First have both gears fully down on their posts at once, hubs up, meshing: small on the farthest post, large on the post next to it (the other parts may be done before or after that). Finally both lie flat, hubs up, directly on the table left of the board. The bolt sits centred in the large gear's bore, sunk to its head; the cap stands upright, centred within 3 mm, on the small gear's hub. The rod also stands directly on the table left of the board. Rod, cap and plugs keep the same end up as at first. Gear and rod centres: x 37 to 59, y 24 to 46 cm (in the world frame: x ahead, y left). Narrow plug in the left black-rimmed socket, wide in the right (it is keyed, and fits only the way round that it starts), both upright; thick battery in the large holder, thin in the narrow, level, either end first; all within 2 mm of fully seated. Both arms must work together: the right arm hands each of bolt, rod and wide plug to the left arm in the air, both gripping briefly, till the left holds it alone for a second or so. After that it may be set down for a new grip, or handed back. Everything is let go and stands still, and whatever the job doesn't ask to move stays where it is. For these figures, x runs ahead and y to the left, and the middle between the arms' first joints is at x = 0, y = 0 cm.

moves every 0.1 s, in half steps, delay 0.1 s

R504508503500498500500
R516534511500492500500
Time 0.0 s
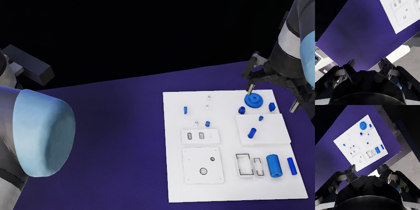C554 R562629344500600502587501451085 L438628318498600501586502448085

R533570521500484500500
R553616529498474500500
R572658529498464500500
R586692521496456499500
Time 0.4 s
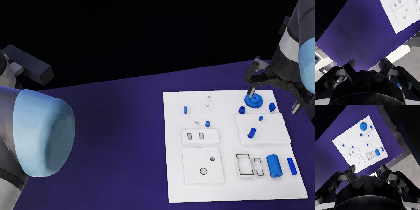C554 R565635347500600502590501456085 L438628318498600501586502448085

R593716506496450499500
R592726488496448499500
R584724466496446499500
R573710449496448499500
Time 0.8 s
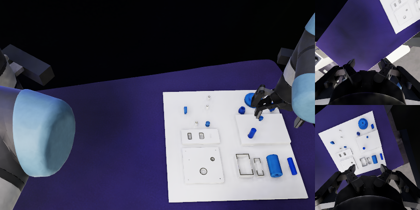C554 R576659349500600501597500475085 L438628318498600501586502448085

R557686440496452499500
R543654439498460502500
R527614448498470502500
R514574462498480502500
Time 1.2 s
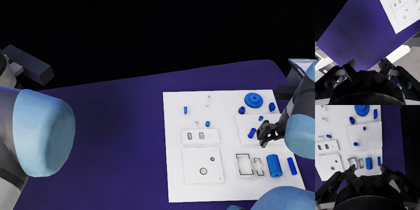C554 R584682344501600501600499495085 L438628318498600501586502448085

R505544475498488502500
R501526484
R498516487
R498510491
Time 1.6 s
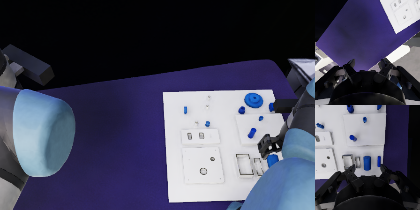C554 R586688341500600500600500501085 L438628318498600501586502448085

R498508491
R497506493
R499504496
hold
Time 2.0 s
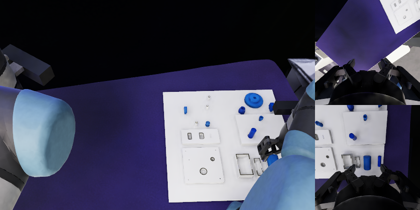C554 R585689340500600500600500502085 L438628318498600501586502448085

hold
hold
hold
hold
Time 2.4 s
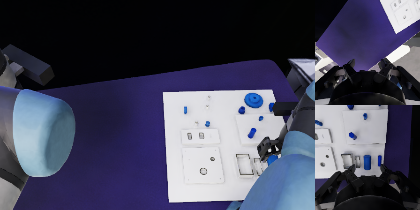C554 R585689340500600500600500502085 L438628318498600501586502448085

hold
hold
hold
hold
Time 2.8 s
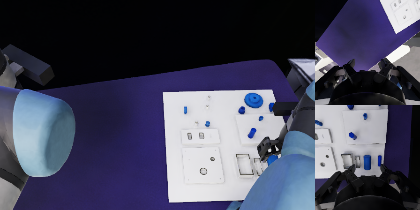C554 R585689340500600500600500502085 L438628318498600501586502448085

hold
hold
R500508502500500500460
R498518502500500500460
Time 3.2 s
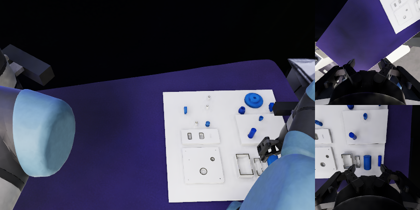C554 R585689340500600500600500502085 L438628318498600501586502448085

R500518500500500500460
R498526500
R496528497500500500469
R496528497500500500484
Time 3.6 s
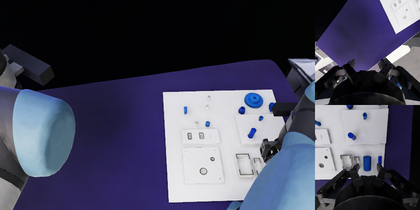C554 R585691340500600500600500502054 L438628318498600501586502448085

R496528497
R496528497
R497524495
R497522495
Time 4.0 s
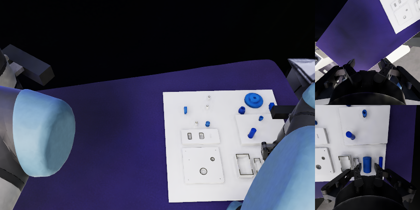C554 R585694340500600500600500501045 L438628318498600501586502448085

R497518495
R496514497
R496512497
R496508497
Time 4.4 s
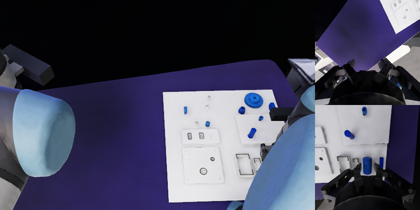C554 R585696340500600500600500501045 L438628318498600501586502448085

R496506497500498500490
R497506495500498500490
R497504495500500500485
R497504495500500500485
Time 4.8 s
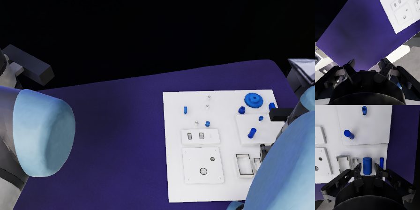C554 R585696340500600500600500502042 L438628318498600501586502448085

R498502498500500500486
R498498498500500500490
R500496500500500500493
R500494500500500500495
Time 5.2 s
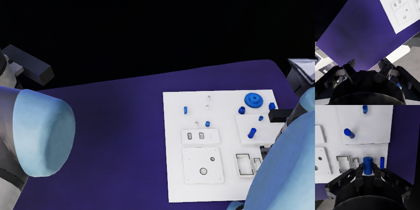C554 R585697340500600500600500502030 L438628318498600501586502448085

R500490500500500500495
R500484500500500500495
R502470502
R501458504
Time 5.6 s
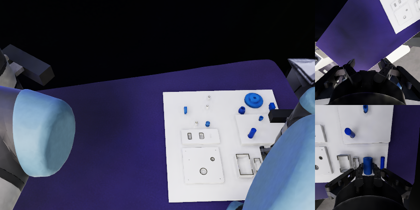C554 R585696339500600500600500502030 L438628318498600501586502448085

R503460505
R503468505
R503478505
R503486505
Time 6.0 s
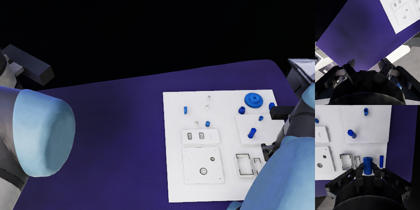C554 R585693339500600499600500502030 L438628318498600501586502448085

R503490505
R503492505
R503496505
R502498502
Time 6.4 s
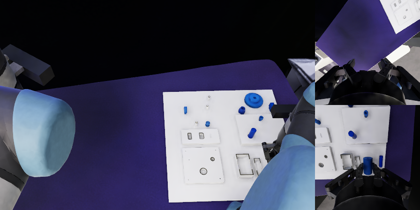C554 R585691339500600500600500502030 L438628318498600501586502448085

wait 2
R473500503
R414498509500498500490
R356496508500496500490
R342496503
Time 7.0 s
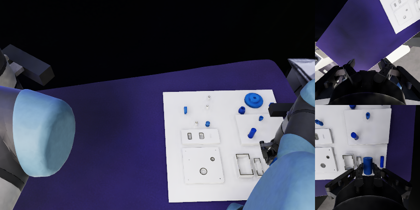C554 R581691340500600500600500502030 L438628318498600501586502448085

R372498499
R413498495
R452500495
R476502497
